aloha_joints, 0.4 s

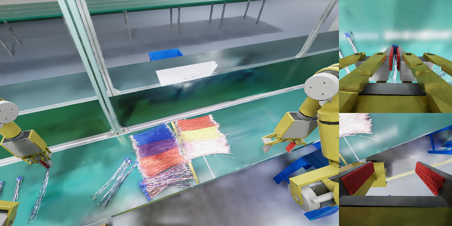R joints -57 84 -108 115 24 -143 -147, 413 -430 191, -1 -1 -100, -1 -100 1, 83. L joints -110 -69 99 -111 -28 125 -36, 406 538 108, 0 0 -100, 30 -95 0, 7. Torso joints 214. Base. Camera 59 1 764, 71 0 -71, -1 -100 -1
[-1.912, -1.197, 1.721, -1.936, -0.494, 2.182, -0.628, 0.08, -0.999, 1.474, -1.890, 2.010, 0.419, -2.501, -2.564, 1.00, 0.214, 0.000, 0.000, 0.000]

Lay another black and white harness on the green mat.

[-1.855, -1.071, 1.538, -1.762, -0.527, 2.034, -0.500, 0.02, -0.999, 1.474, -1.890, 2.010, 0.419, -2.501, -2.564, 1.00, 0.214, 0.000, 0.000, 0.001]
